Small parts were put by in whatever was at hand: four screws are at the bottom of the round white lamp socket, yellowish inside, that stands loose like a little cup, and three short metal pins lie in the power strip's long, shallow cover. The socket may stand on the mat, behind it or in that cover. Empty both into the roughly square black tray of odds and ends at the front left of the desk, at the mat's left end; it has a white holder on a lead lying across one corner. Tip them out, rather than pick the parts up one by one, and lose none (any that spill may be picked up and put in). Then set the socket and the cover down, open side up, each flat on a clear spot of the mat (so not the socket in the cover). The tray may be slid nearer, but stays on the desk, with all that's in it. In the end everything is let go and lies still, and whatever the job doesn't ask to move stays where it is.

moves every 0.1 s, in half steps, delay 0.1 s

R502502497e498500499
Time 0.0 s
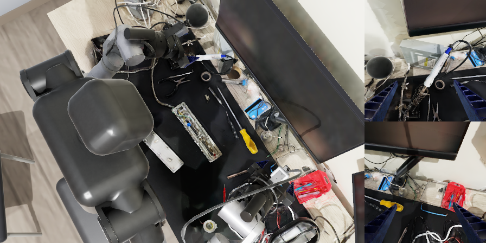C575 R580814293557557559573497432104e495786208 L507816406575558531540497408103e410812360

R508506491501504498500e495498497
R518512478502508497500e489496491
R523520465500512496500e483494485
R528526454501514494500e478492482
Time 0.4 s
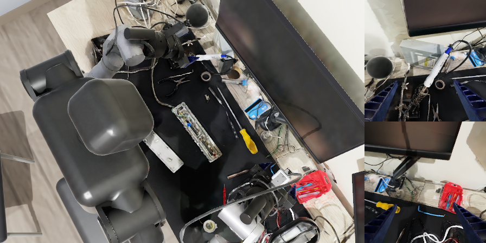C575 R584816289562555556569496428104e493786207 L507816406575558531540497408103e410812360

R528530447502516492500e473490479
R529536433501518491500e470488477
R524536428500514488500e466484475
R518538420498512487500e463480473
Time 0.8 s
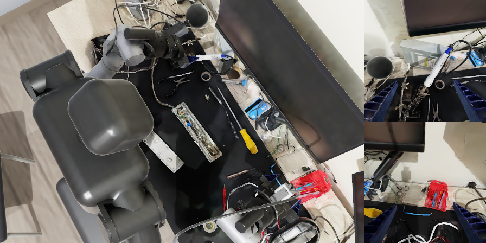C575 R590821277572548550560492421104e487783202 L507816406575558531540497408103e410812360

R508542416497512486500e461476472
R498542415497508486500e460474474
R484542418496502488500e460472474
R471542420493498489500e460468474
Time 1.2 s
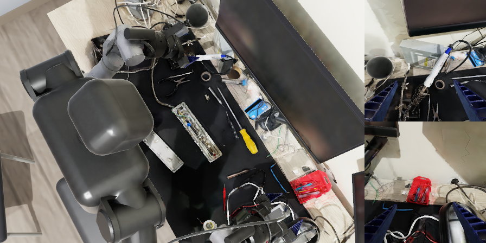C575 R591827260580540545555484418104e479778197 L507816406575558531540497408103e410812360

R456542427493494491500e461464476
R440544433494490494500e460462478
R426544441495484497500e463460480
R413546447495482501500e465458481
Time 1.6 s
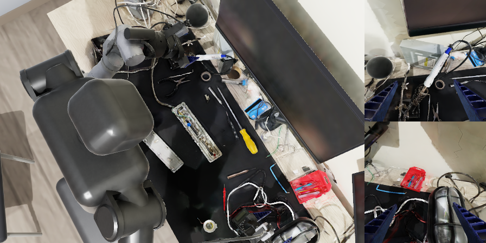C575 R579835247578536551560478423104e471770192 L507816406575558531540497408103e410812360

R400546454494478506500e465460484
R388542461497476510500e468460488
R383538462499476513500e472458488
R378534466500478516500e476460490
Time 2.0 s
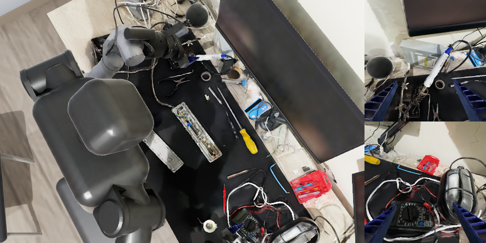C575 R557842240566540564574481436104e465762189 L507816406575558531540497408103e410812360

R377530468500478519500e478462494
R381524473502480520500e481466496
R393518473500484519500e484470495
R404512477501486517500e488474497
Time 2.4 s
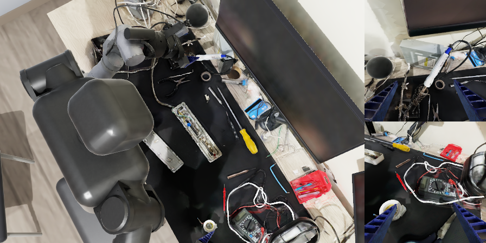C575 R532847235550547573585492447104e461755188 L507816406575558531540497408103e410812360

R421508480502488515500e492480498
R441506485502492513500e494486499
R466502491500496507500e496490500
R486502496e498496499
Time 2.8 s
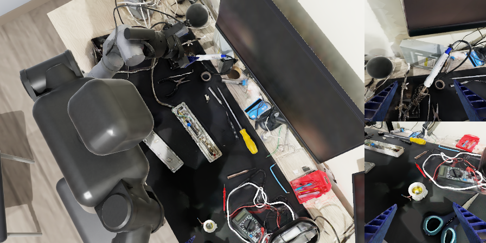C575 R520848232541550577588500453104e459752187 L507816406575558531540497408103e410812360

R495502497
hold
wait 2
R502512520500498500486
R505524538500500500486
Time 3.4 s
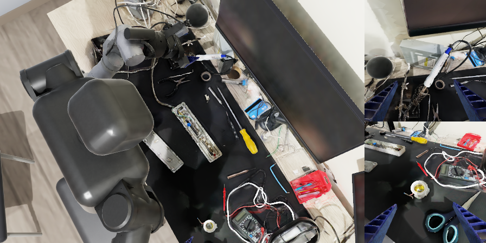C575 R520849233540551576588500453098e459752187 L507816406575558531540497408103e410812360

R510526550501500498480
R509526547500500500487
R507514530500500500493
R506510525503500499489
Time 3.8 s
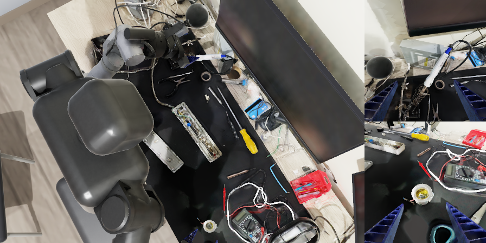C575 R521854241541551576588500453078e460757188 L507816406575558531540497408103e410812360

R507516523502500501490
R509516524500500500495
R505510515
R503508514501500498493
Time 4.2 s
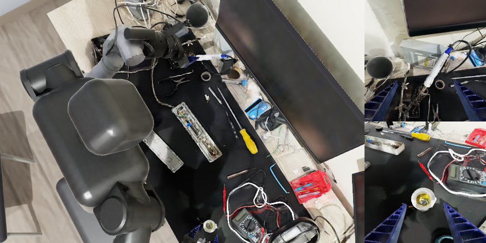C575 R523857245541550576588500453069e461760189 L507816406575558531540497408103e410812360

R506508513500500500493
R505510510
R504508512
R504508512
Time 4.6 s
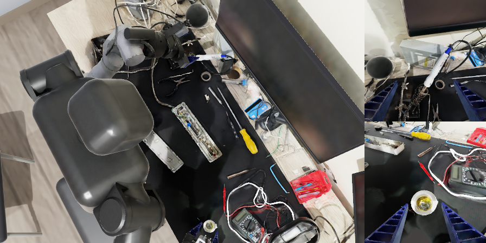C575 R524858247540550576588500453062e462761189 L507816406575558531540497408103e410812360

R505508510
R505506508
R502504504500500500460
R500502500500500500460
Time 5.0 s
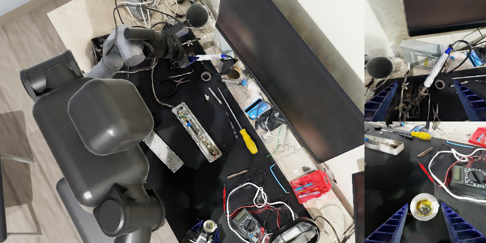C575 R525860248540550576588500453048e463763189 L507816406575558531540497408103e410812360

R500500500500500500460
R500500500500500500460
R500500500500500500460
R500500500500500500460
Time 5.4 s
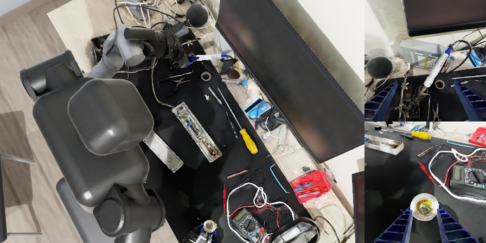C575 R524860248540550576588500453040e463762189 L507816406575558531540497408103e410812360

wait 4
R493476515
R490450529500498500490
R484446546503492499490
R480458556503488499490
